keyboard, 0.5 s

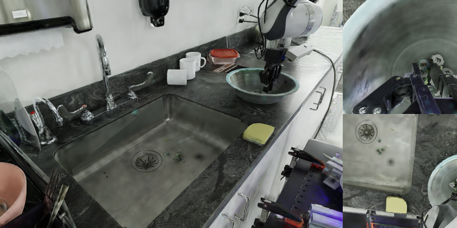R 377 386 817, 0 100 0, -77 0 -64, 20. Camera 572, -2 52 86, 100 3 0

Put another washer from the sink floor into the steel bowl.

> w1 x20
